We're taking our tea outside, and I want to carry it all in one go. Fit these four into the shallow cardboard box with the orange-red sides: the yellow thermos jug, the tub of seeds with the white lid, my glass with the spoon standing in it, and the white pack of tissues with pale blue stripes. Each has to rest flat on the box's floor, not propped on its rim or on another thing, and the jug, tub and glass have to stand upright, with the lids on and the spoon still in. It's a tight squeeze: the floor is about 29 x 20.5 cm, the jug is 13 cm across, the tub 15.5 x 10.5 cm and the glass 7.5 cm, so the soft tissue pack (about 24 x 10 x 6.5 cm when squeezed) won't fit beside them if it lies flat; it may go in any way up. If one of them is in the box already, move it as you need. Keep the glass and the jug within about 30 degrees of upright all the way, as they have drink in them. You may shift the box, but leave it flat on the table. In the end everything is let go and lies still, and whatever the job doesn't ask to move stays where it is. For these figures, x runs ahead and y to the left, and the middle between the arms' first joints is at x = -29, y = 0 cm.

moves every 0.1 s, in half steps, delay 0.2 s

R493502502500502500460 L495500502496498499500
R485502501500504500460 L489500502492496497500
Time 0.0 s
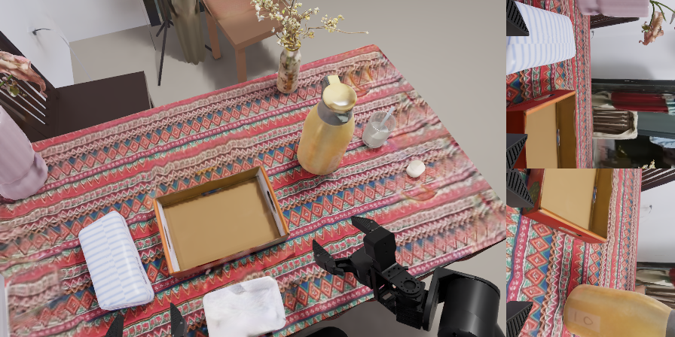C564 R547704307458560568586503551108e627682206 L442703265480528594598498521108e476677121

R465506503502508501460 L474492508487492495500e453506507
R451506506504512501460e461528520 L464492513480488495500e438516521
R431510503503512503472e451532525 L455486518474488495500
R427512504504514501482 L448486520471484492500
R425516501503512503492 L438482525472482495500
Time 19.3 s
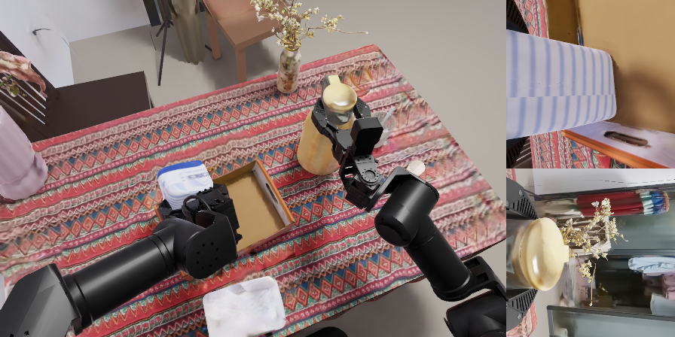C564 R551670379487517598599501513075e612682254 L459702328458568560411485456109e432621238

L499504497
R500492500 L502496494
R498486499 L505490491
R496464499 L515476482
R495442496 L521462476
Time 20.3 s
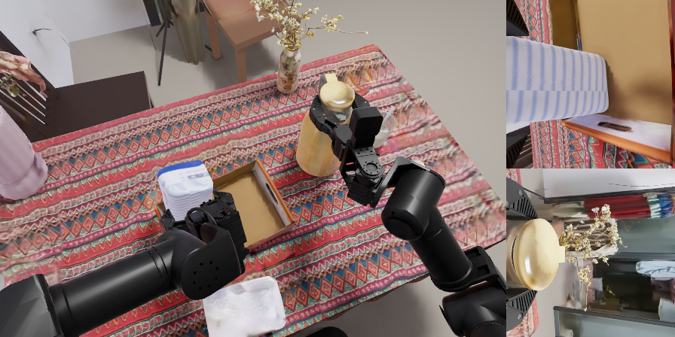C564 R549656377486520597599500514072e609680260 L464692317462569562411491455109e424619230

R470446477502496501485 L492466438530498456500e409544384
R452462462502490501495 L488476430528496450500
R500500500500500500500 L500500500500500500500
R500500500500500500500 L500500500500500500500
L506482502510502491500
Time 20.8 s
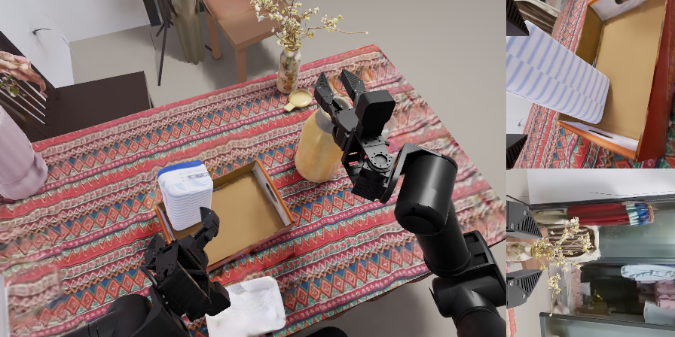C564 R543643372483517597598501517040e605677266 L461687306478565573415524454109e408624210

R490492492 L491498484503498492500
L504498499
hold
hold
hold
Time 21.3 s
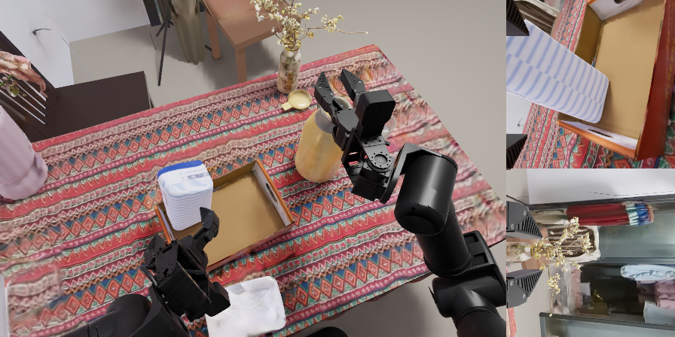C564 R543643372483517597599501517040e605677266 L461686306480564574415526455109e407625209

R500500500500500500540 L500494494505498493500
R500500500500500500540 L499494485508498488500
R502504501500500500540 L499492466511498474500
R506508500500500500540 L498492453515498463500
R513516500500502500529 L494494445514498454500
R519520500500504500519 L497500442511500451500
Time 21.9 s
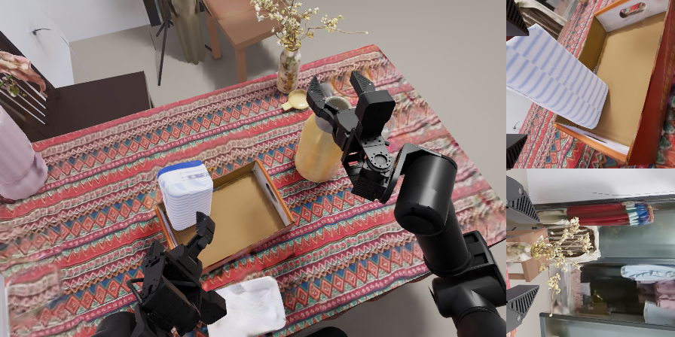C564 R543643372482517597598501518088e605677265 L460683300490559580422545457109e404627197

R521526501499504497507 L496502446509500450500
R523528502499506497500 L500506447505500449500
R520536503 L499508449503500448500
R515544501 L500508451503502450500
R511560500 L498514451496504450500
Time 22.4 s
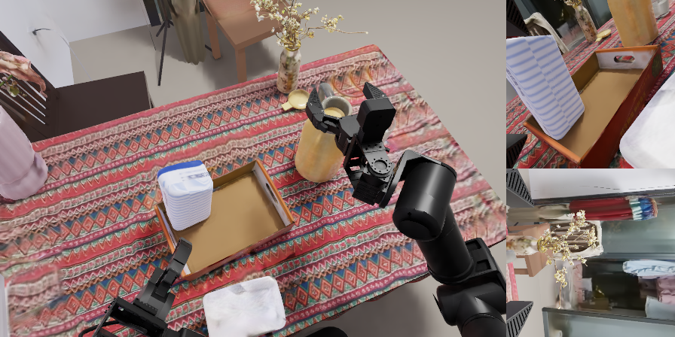C564 R547648372486517597599500514107e608679262 L461684288515553584448576462109e401631169

R506566500 L496520452492504451500
R503570499 L494524456487504453500
R503568499 L498528457482504454500
R503558499 L497528461480506455500
R502548501 L499530460476508453500
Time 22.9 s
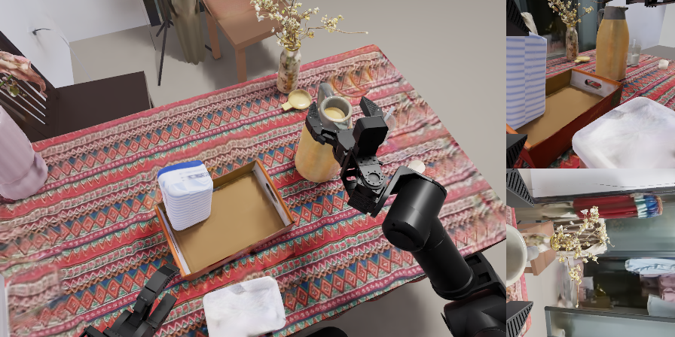C564 R549663373486517598599501514107e611682254 L463687274545543578489590457109e404631152

R502532501 L501530462475508455500
R503522499 L503532461475508457500
R500512500 L505536461473510457500
R500506500 L505538461470510458500
L505542468467512461500
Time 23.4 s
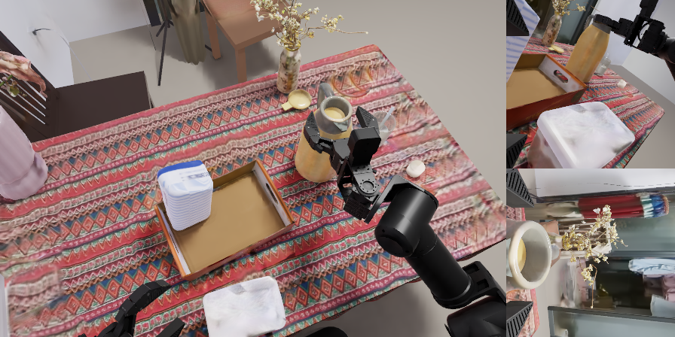C564 R549669372486518597599500514107e613684251 L466692265566535566518578440109e403632156

L508544471466512465500
L509546480463514468500e500544555
L511546481459516471500e505550553
L512544489461516472500
L514544490461516473500
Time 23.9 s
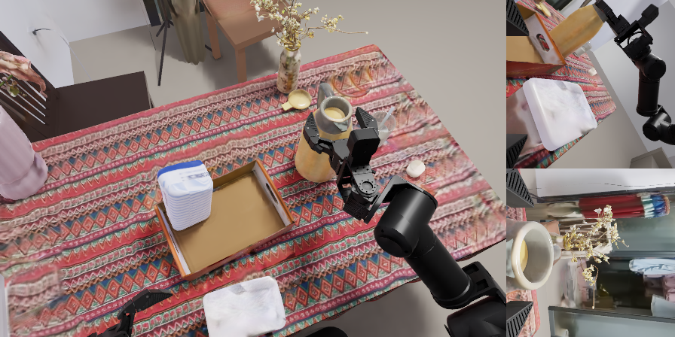C564 R549670372486518597599500514107e612684251 L469701258585526545531543415109e402640172

L515544488462516476500
L515540488463516479500
L512534491470512483500
L509530493477510486500
L505522493484506492500
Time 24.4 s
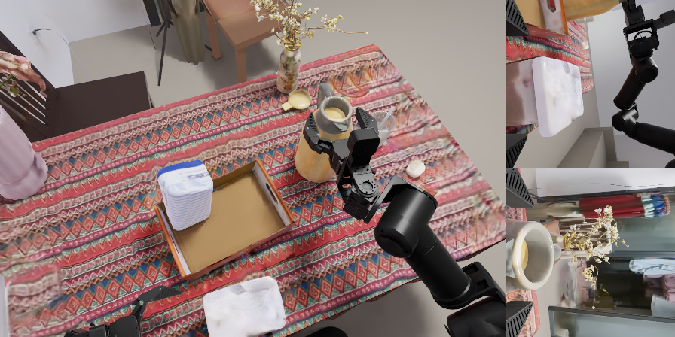C564 R549670372486518597599500514107e613684251 L472708256595517526525508403109e405650185

L504516495491504497500
L501506498
L501504498
hold
hold
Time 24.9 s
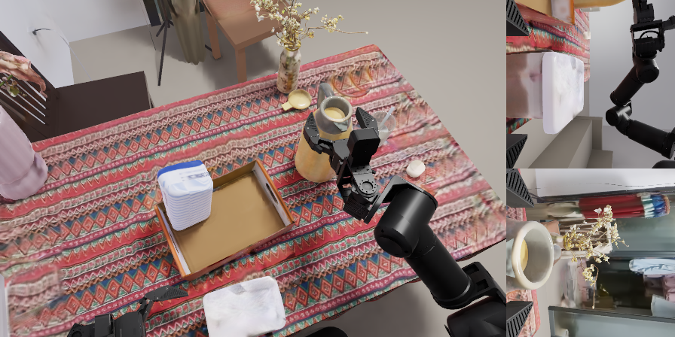C564 R549670372486518597599500514107e612684251 L473711255597514521521500402109e407653188

R500500500500502500460
R500500500500502500460
R498502499500500500460
R498502499500500500460
R498502499500500500465
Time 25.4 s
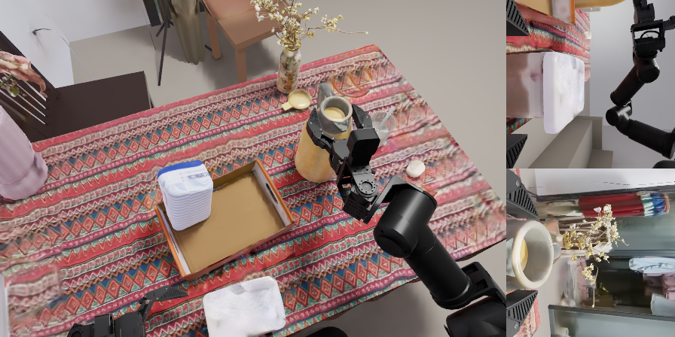C564 R549670373487518598599500513075e612684251 L473711255597514521521500402109e407653188

R498502499500500500465
R498502499500500500465
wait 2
R500500500
R500498500
R500492500
R500488500
R500482500
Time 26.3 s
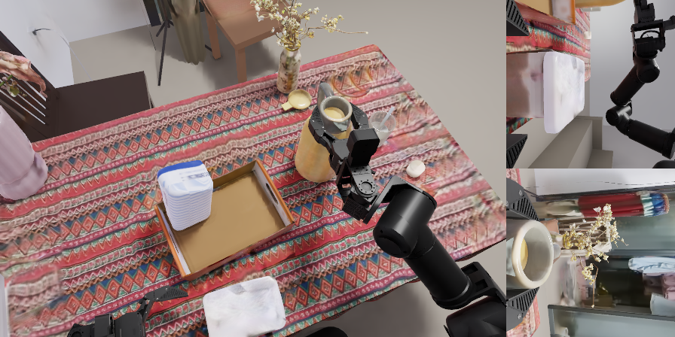C564 R549670373487518598599500513075e612684251 L473711255597514521521499402109e407653188

R500478500
R500476500
R499474502
R501474503
R501474503
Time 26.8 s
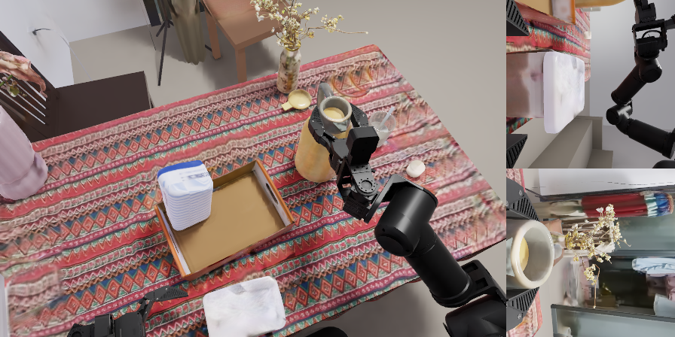C564 R549670372487520597599499513075e612684252 L473711255597514521521499402109e407653188

R501474503
R501474503
R501474503
R502476501
R503476503
R505478504
R505482504
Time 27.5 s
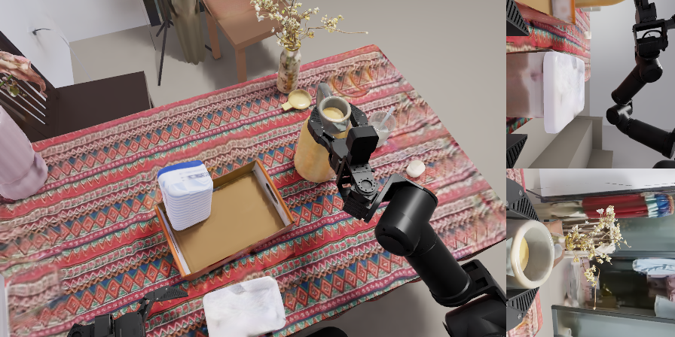C564 R548669372486520597599500514075e612683252 L473711255597514521521499402109e407653188

R506484502
R504490501
R502496501
hold
hold
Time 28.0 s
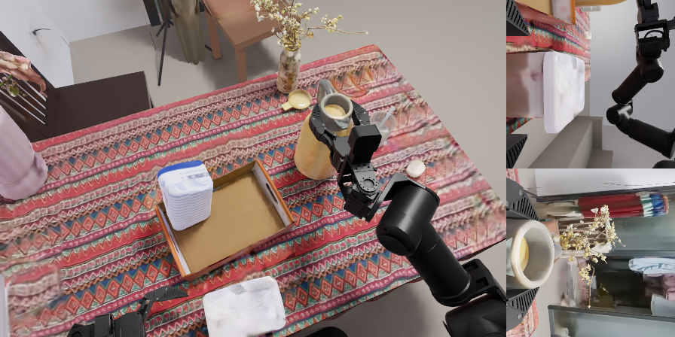C564 R549667372487518597599500513075e612683252 L473711255597514521521499402109e407653188

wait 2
R498498499
R498494499
R494484498
R493478495
R493466495
R493458495
R491452495
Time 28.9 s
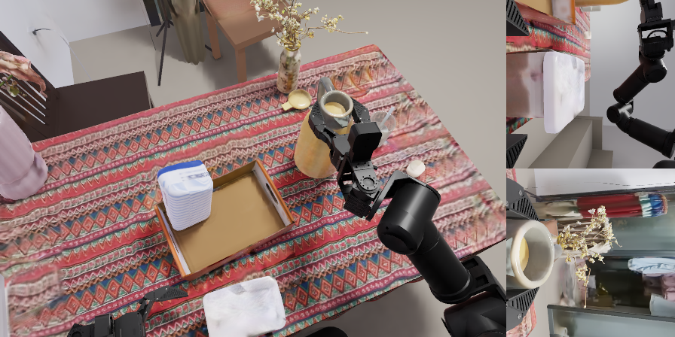C564 R548663372487518597599500513075e610683255 L473711255597514521521499402109e407653188

R490450492
R488452492
R488454492
R479462486500496500490
R472468482500494500490
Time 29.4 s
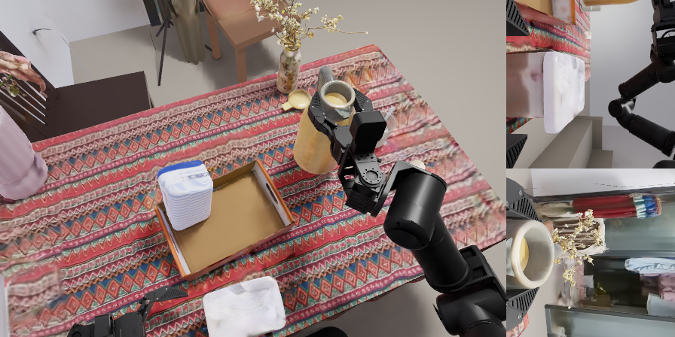C564 R546652370487518598599500513075e607681260 L473711255597514521521499402109e407653188

R459480473499490502490
R451488466500488500490
R439498457498486499490
R435504456498484499490
R455504472498488499490
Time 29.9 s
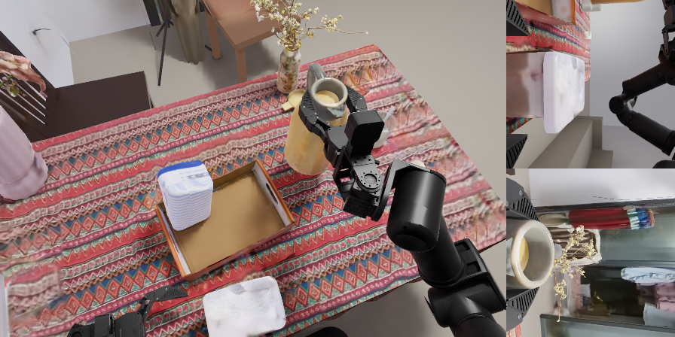C564 R536646363481517597598500520075e603681262 L473711255597514521521499402109e407653188

R456506470498490499490
R449506463498490499490
R454506469498488499490
R452506468498488499490
R451504464499488497490
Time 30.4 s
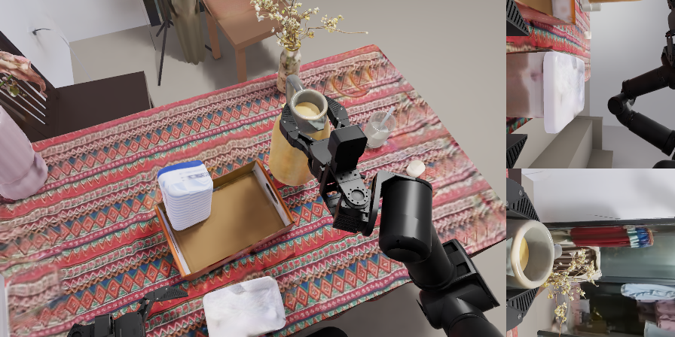C564 R524645355471517594596501530075e599682262 L473711255597514521521499402109e407653188

R454504467498488499490
R452506466498488499490
R449506465499488497490
R456506470498490499490
R452504466498488499490
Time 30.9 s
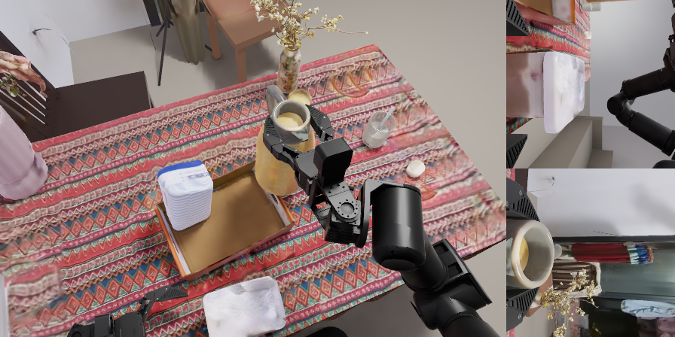C564 R516645349465517592593500535075e596682262 L473711255597514521521499402109e407653188

R447504463498488499490
R456504468500490500490
R454506467498490499490
R454508467498492499490
R442512459498490499490
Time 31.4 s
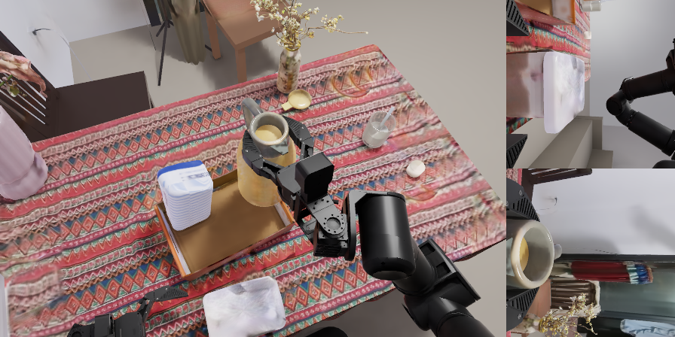C564 R506645342458517589590500543075e592683262 L473711255597514521521499402109e407653188

R444514459498492499490
R457516470
R464522475e497500501
R476532483e513500500
R481540487
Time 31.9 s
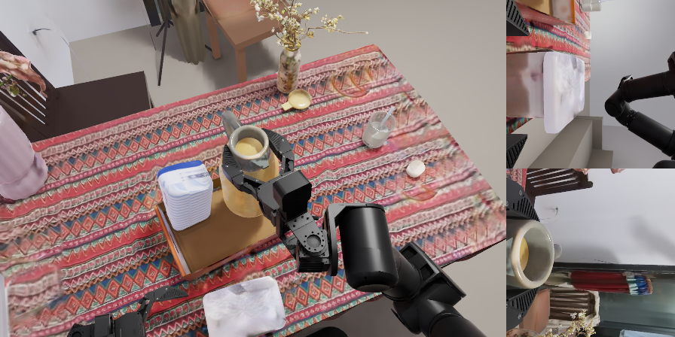C564 R495647334454516587589501547075e587684261 L473711255597514521521499402109e407653188

R489544494
R493550495
R496540494
R498534495
R497530497
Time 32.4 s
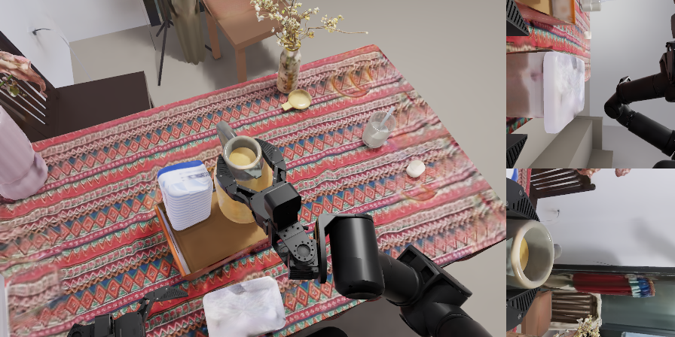C564 R493654333454517587588500547075e591685260 L473711255597514521521499402109e407653188

R499532497
R497528497
R497524497
R497524497
R498526499
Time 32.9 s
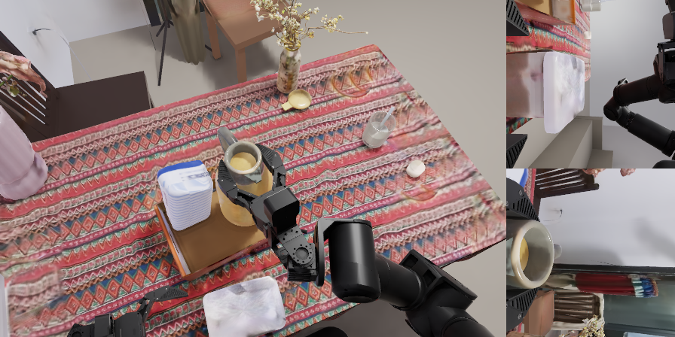C564 R493658332453517587588500547075e593685258 L473711255597514521521499402109e407653188

R496526499
R497520497
R497516497
R497512497
R499510497
